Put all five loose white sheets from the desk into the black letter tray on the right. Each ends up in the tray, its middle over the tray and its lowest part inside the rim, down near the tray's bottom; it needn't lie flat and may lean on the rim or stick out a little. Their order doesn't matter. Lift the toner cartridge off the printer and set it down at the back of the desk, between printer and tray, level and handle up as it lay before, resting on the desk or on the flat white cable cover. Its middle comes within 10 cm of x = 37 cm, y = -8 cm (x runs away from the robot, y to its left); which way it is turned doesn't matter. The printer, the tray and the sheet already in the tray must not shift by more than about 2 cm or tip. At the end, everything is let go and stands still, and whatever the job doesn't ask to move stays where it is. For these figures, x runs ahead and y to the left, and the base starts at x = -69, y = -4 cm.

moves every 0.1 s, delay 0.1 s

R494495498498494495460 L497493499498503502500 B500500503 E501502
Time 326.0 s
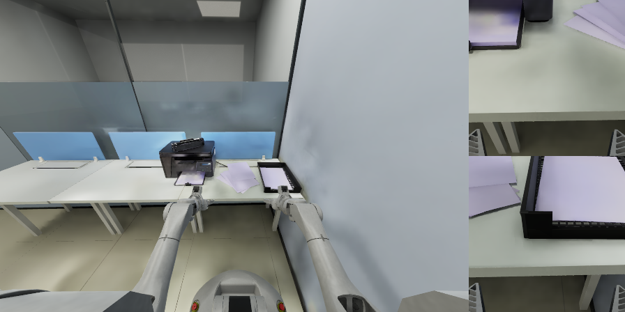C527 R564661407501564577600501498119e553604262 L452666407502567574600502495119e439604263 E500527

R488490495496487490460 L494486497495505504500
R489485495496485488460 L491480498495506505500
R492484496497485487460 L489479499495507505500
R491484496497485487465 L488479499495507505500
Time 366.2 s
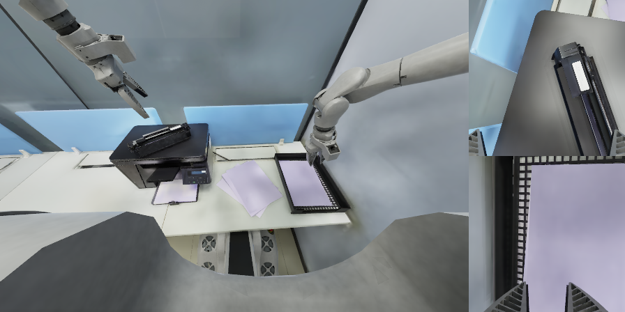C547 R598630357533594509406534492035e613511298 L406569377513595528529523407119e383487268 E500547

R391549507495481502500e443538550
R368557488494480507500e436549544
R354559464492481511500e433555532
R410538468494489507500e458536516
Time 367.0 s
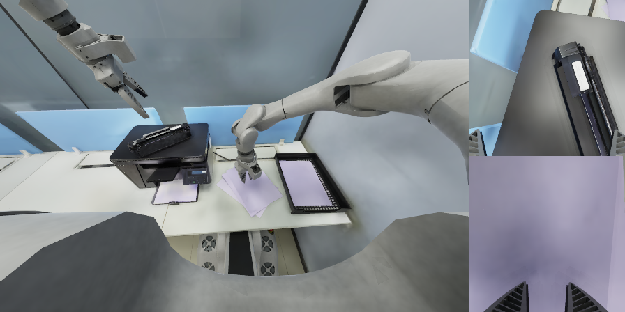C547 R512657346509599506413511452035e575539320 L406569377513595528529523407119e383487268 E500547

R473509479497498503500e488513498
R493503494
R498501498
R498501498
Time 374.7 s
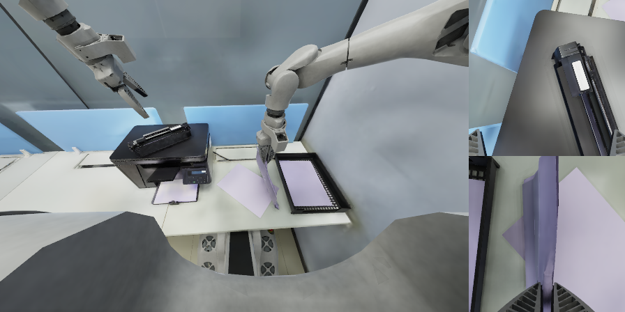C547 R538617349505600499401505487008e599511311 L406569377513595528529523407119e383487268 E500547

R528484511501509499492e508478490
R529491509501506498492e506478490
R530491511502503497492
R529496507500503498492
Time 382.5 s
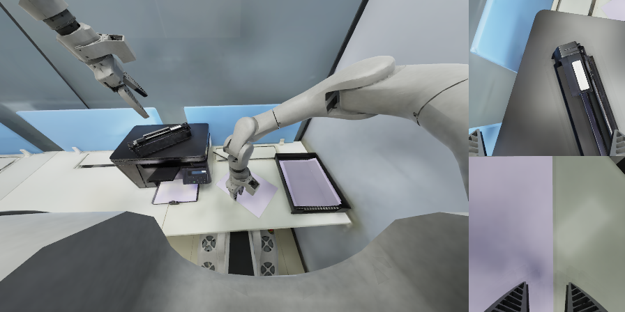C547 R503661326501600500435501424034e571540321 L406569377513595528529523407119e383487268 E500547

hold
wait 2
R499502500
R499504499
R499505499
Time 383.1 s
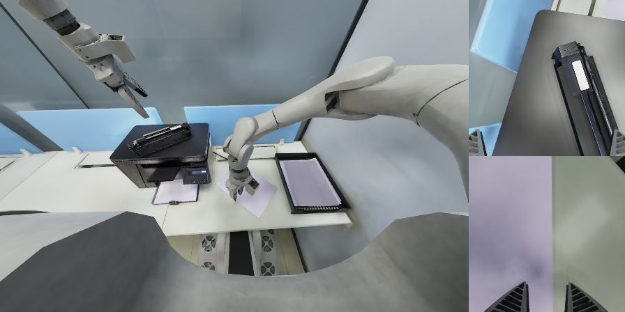C547 R503661327501600500435501424034e571540321 L406569377513595528529523407119e383487268 E500547

R500505499
R501505498
R501506498
R501506498
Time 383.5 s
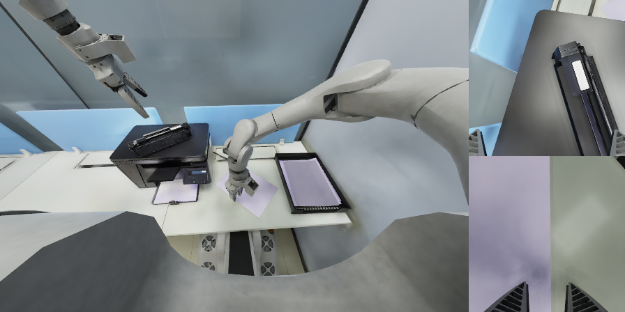C547 R502663326500600500435501424034e571542320 L406569377513595528529523407119e383487268 E500547

R501505498
R502506498
R502506498
R501506498
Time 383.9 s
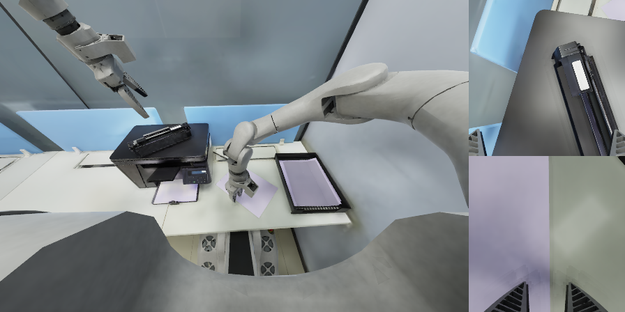C547 R502664326500600500435501424034e571543320 L406569377513595528529523407119e383487268 E500547

R501506499
R501505499
R502504499
R502504499
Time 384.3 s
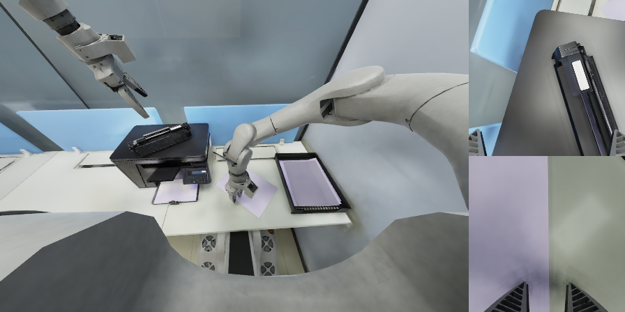C547 R502666326500600500435500424034e570544320 L406569377513595528529523407119e383487268 E500547

R502504499
R501503499
R501503499
R502504499
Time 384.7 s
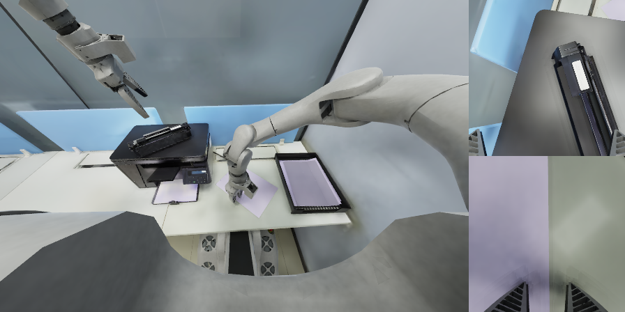C547 R502667326500600500435500424034e570545320 L406569377513595528529523407119e383487268 E500547

R502504499
R502504499
R501504499
R501504499
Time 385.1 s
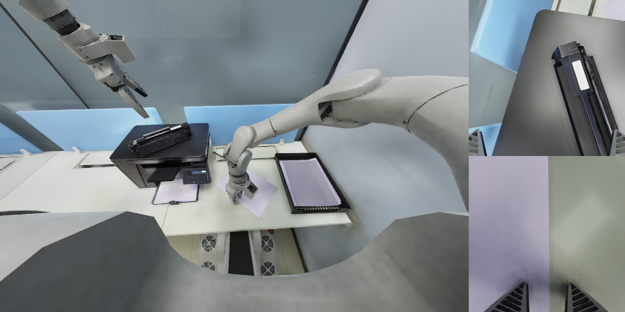C547 R502668326500600500435500424034e570545320 L406569377513595528529523407119e383487268 E500547

R502503499
R502503499
R502504499
R500500500
hold
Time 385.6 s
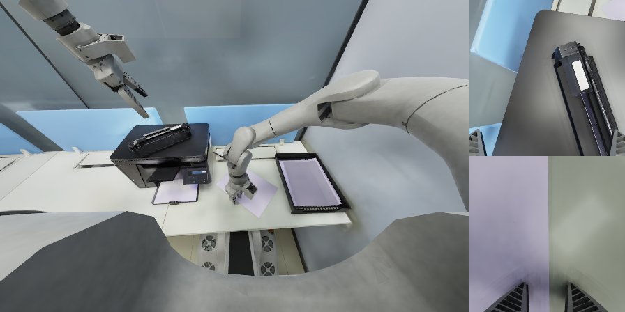C547 R502669326500600500435501424035e570546320 L406569377513595528529523407119e383487268 E500547

hold
R501499500
R501498500
R502497499
R502497499
R502498501500500500464
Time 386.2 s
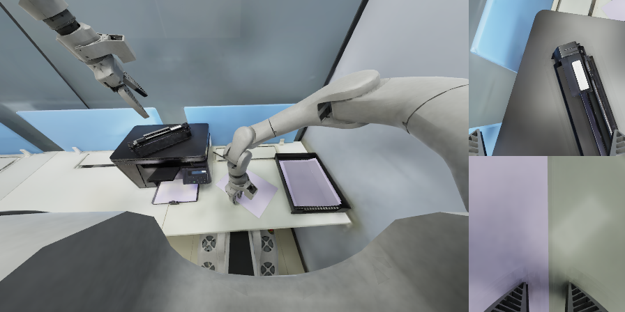C547 R502668326500600500435500424035e570545320 L406569377513595528529523407119e383487268 E500547

R501501502500500500464
R501501501500500500484
R501500501500500500493
R501500500500500500493
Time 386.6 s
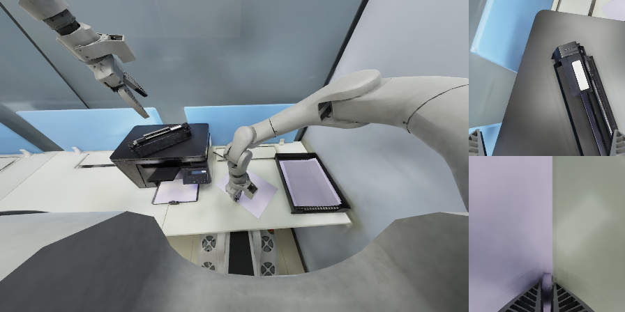C547 R502668326500600500435500424007e570545320 L406569377513595528529523407119e383487268 E500547

R501500500500500500493
hold
R501502500
R501503500
R501505499
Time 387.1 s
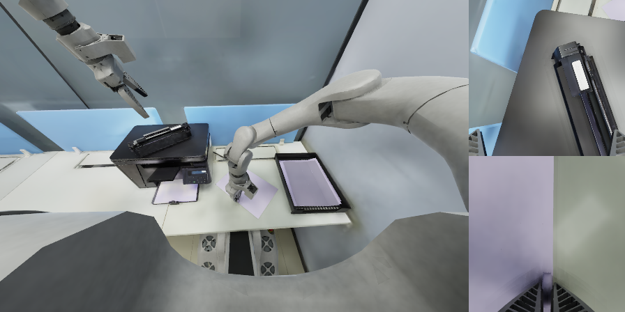C547 R502668326500600500435500424007e570545320 L406569377513595528529523407119e383487268 E500547

R500500500
R500500500
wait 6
R501495500
R501489500
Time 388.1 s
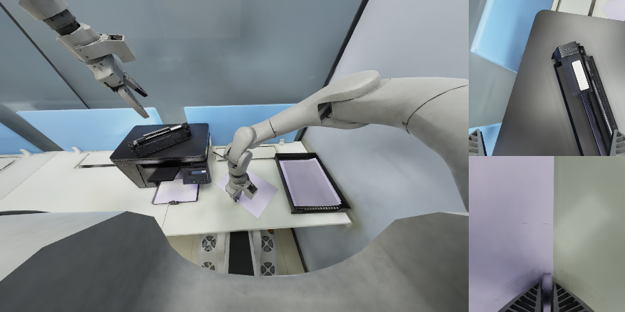C547 R502669326500600500435500424008e570545320 L406569377513595528529523407119e383487268 E500547

R501483501
R500479502
R503470504501501500493
R506463507501503500493
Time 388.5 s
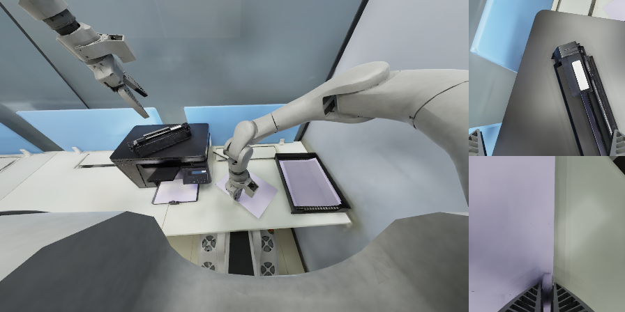C547 R502662325500600499434500425008e572541320 L406569377513595528529523407119e383487268 E500547

R513458512501507500493
R519456515501511500493
R522456518501512500493
R523456520501513500493
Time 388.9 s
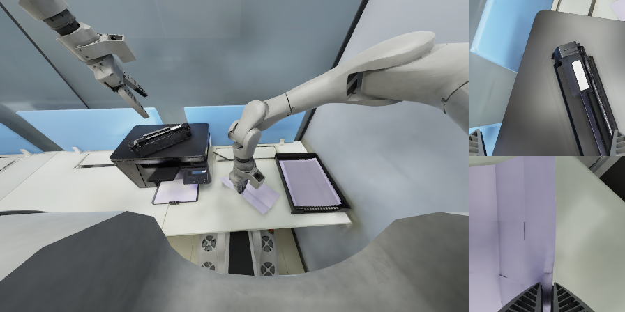C547 R508646327500600499427499432008e579531320 L406569377513595528529523407119e383487268 E500547

R526459522502514499493
R529462524502515499493
R533467525502517499493
R535470526502518498493
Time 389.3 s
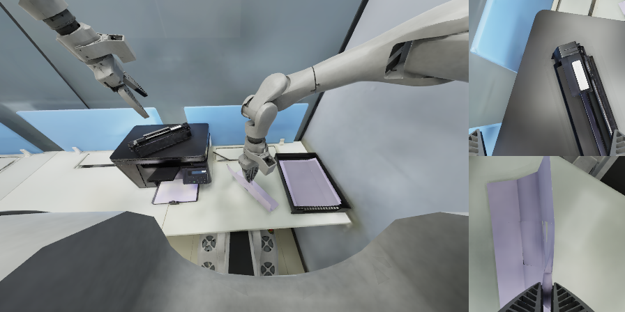C547 R519631334502600499415501448008e589520317 L406569377513595528529523407119e383487268 E500547

R533475524502517498493
R530479523502515498493
R525483520501513499493e511480491
R525483519501513499493e509478491
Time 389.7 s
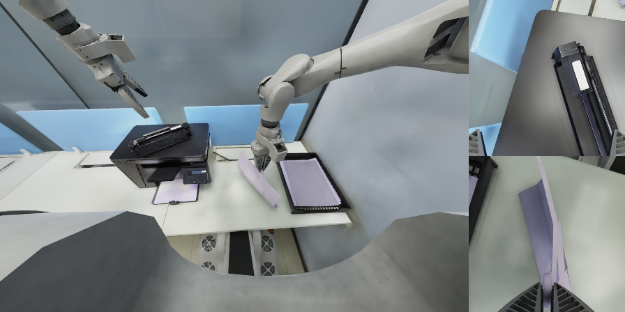C547 R531622341504600499405504468008e598514313 L406569377513595528529523407119e383487268 E500547

R525479522502513499493
R524482520502512498493
R527486518502513498493
R531488517502515498493e510484488
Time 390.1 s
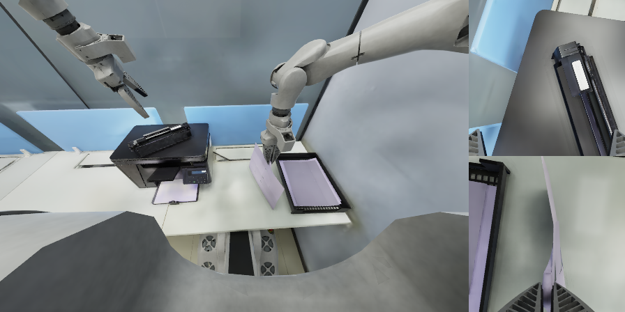C547 R541616347506600499401506485008e601508309 L406569377513595528529523407119e383487268 E500547

R527490514501513499493e507483490
R526492514502507498493
R531499511501503497493
R531502508501501497493
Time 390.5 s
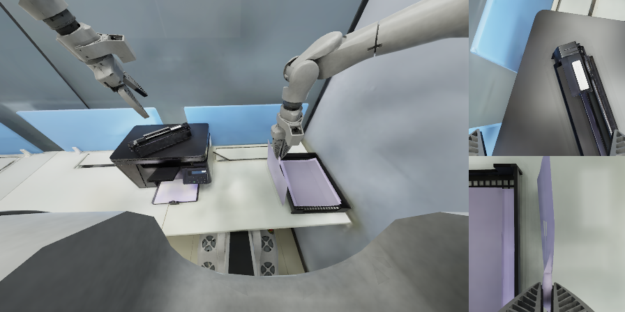C547 R552614351509600499400509499008e605503305 L406569377513595528529523407119e383487268 E500547

R532506504501500496493e505495494
R535510502500500496493e505494494
R529508504501500497493
R529509503501500497493
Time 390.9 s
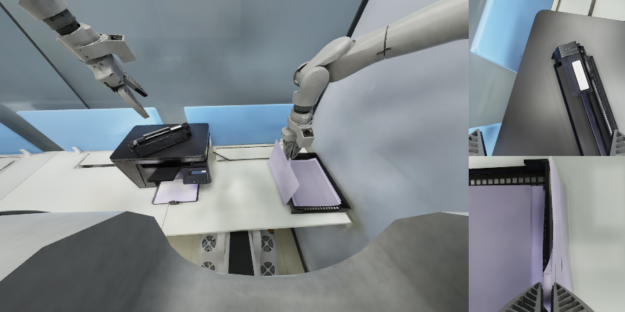C547 R565617352514599499401514500008e607503303 L406569377513595528529523407119e383487268 E500547

R532511501500500496493
R529511500500500497493
R529513500500500497493
R532515499500500497493
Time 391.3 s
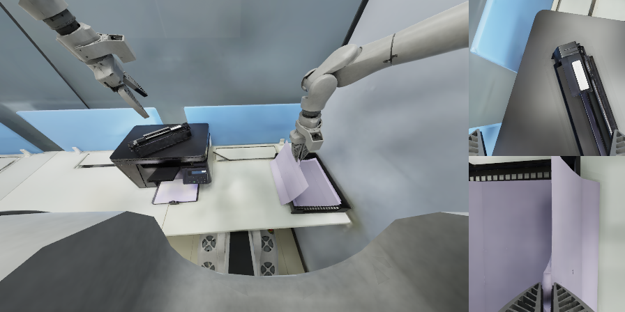C547 R577621353519598500402519500008e610505301 L406569377513595528529523407119e383487268 E500547

R530515499499500497493
R529516498499500497493
R531519499500500496493
R528518498500500497493
